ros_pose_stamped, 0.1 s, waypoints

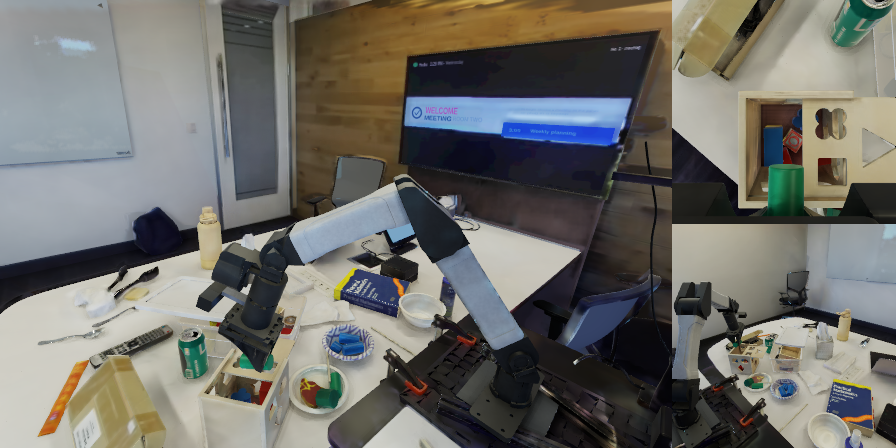R 358 302 202, 29 19 -94, 56 -83 0, 27. Camera -91 567 678, 66 -67 -34, -70 -71 4
pose: {position: {x: 0.3583, y: 0.3021, z: 0.2016}, orientation: {x: -0.941, y: -0.290, z: -0.169, w: 0.050}}
gripper: {position: 0.0271}

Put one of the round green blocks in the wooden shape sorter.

pose: {position: {x: 0.3596, y: 0.3052, z: 0.2042}, orientation: {x: -0.938, y: -0.291, z: -0.178, w: 0.055}}
gripper: {position: 0.0204}
